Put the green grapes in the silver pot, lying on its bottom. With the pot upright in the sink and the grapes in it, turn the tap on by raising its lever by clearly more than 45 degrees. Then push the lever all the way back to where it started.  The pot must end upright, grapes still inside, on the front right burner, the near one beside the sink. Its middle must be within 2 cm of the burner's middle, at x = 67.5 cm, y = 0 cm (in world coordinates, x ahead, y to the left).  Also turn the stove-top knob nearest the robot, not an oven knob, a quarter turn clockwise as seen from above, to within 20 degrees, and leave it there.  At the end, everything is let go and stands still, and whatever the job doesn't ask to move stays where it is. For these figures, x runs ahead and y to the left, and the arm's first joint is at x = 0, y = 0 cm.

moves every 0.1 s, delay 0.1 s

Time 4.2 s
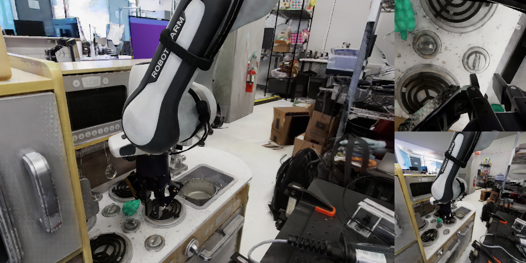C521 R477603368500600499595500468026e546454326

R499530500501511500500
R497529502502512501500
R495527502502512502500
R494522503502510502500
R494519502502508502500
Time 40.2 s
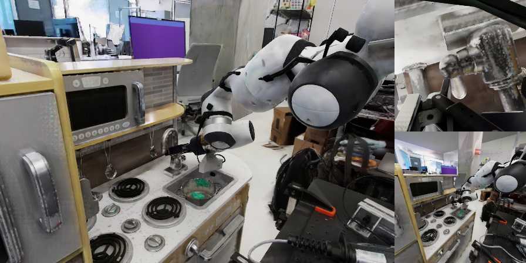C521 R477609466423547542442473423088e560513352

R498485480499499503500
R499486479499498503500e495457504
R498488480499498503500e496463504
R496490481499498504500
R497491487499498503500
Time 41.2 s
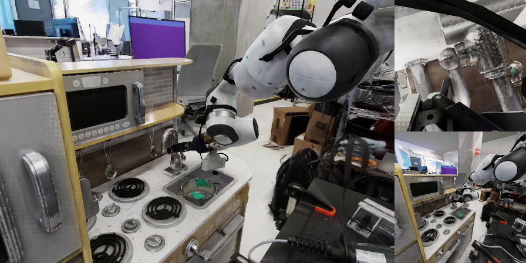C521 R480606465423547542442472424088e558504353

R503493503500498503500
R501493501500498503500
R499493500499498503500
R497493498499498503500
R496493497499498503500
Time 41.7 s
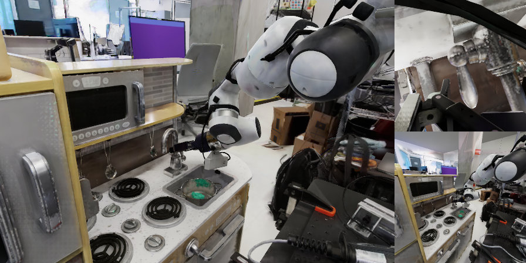C521 R482606466423547542442473423088e559504354

R496494497500498503500
R496494497500498503500
R498494498
R499496498
R500497499
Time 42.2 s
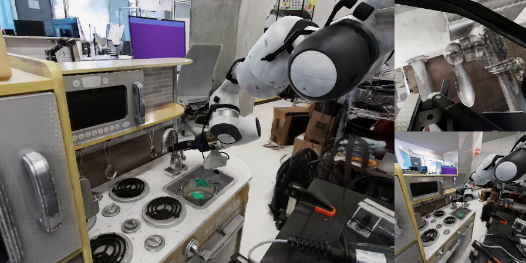C521 R481605466421546541443471423088e560504354

R501498498
R501500498
R501500497
R501501498
hold
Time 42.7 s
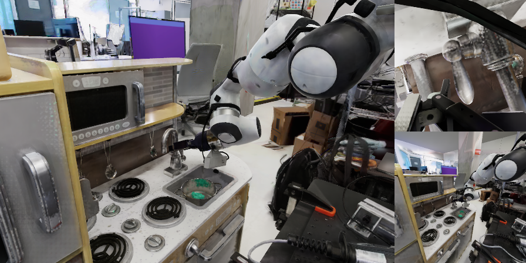C521 R481604466420545541444470423088e560504354

hold
hold
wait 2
R502500498
R504499497
R507499495
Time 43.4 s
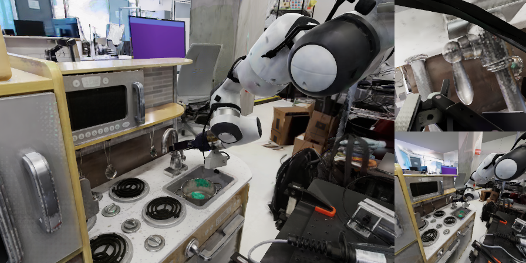C521 R481605465421545540444471422088e560503354

R508498495
R509497495
R509497495
R510496496
R510496496
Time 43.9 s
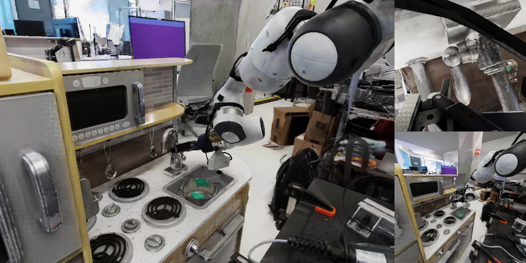C521 R484605463421546539445472422088e560499355

R509496496
R508496495500503502500
R506496496500503502500
R503496495500503501500
R500496496
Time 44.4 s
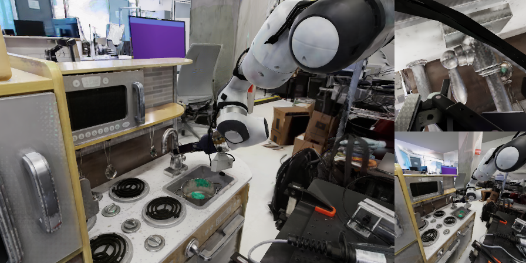C521 R486605460420547539445471422088e559495355

R499497496
R496497498
R494498500
R494498502
R493499505
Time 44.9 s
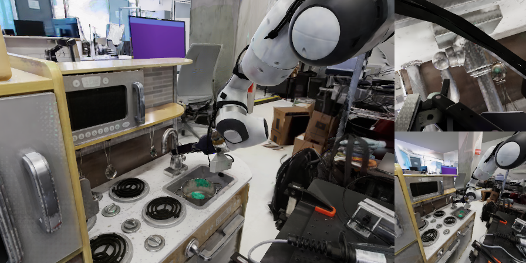C521 R484604458420546538445471422088e559493354

R493499508
R493499511501503500500
R492499514501503500500
R494500514500504500500
R493502514500504500500
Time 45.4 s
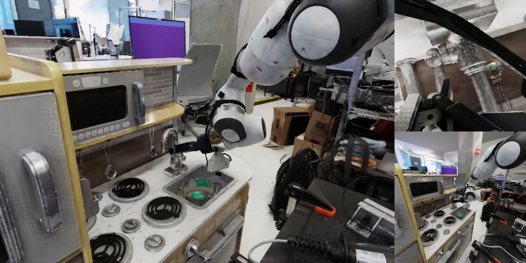C521 R482603458419545538446471421088e558493354

R492505514500504500500
R491507515499504499500
R490508514499503499500
R490510514499503499500
R490511514
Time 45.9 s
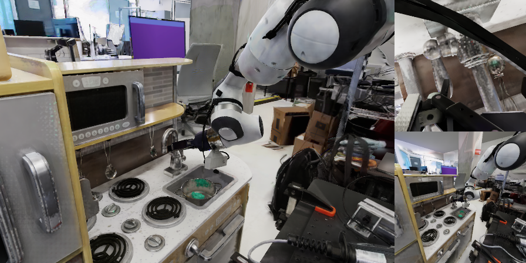C521 R480601460419544539446471421088e558494354

R491512513
R491513513
R491514513
R492514512
R492513511
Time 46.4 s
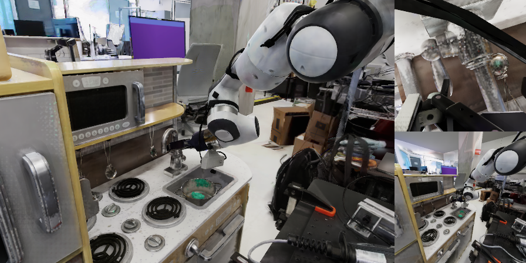C521 R477602462420544539445470422088e558499354

R493513510
R494512509
R495512508
R496512508
R496512507
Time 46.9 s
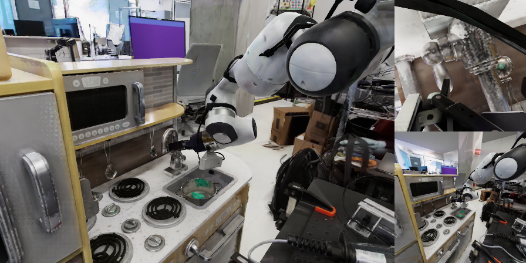C521 R476604463420544539445470422088e559503353

R497511506
R497511506
R498511505
R499512505
R499512504
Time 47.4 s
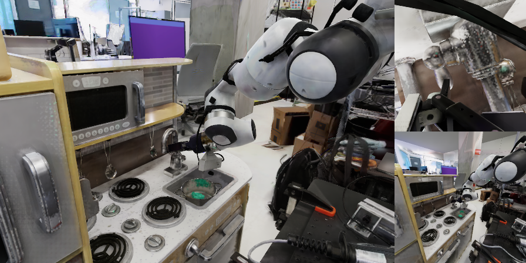C521 R476605463420544539445471422088e559506353

R499511505
R499509505
R499508505
R499507505
R499507506
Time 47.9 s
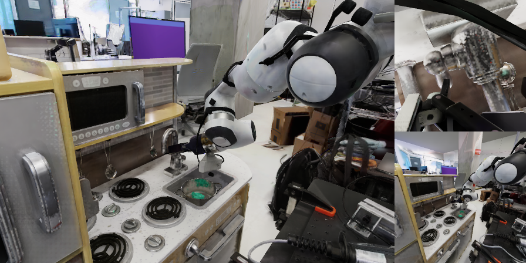C521 R476607463420545540445471422088e559507353

R497505505
R493500504
R492498501
R500500500500500500500
R500500500
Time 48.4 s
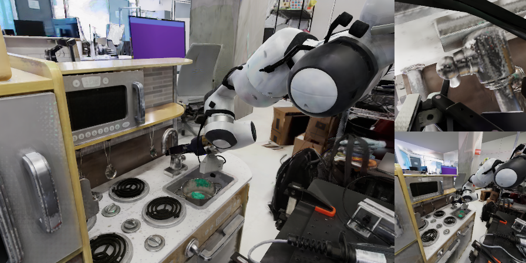C521 R478609465422546541443471423088e560510353

hold
R499498499
R499498499
R498498499
R498498499
R500497501
R501496503501499502500
R501493503
R501490503
R501486503
R502482503
R503481501
R505480500
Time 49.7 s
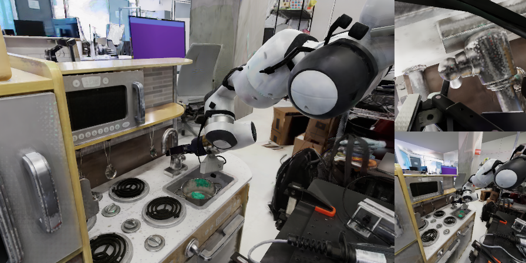C521 R478609465422547541443471423088e560510353

R510480498
R514479495
R513480496
R513479495
R513478495
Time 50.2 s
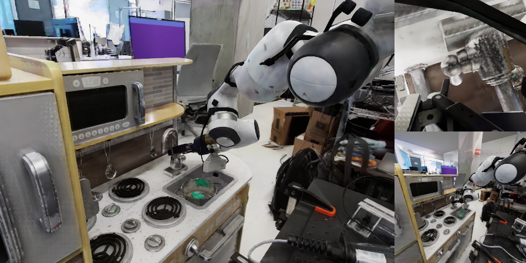C521 R481608464422547540443471423088e560506354

R512478495
R512478495502500503500
R511478495502500503500
R511478496502501503500
R510478496502501503500
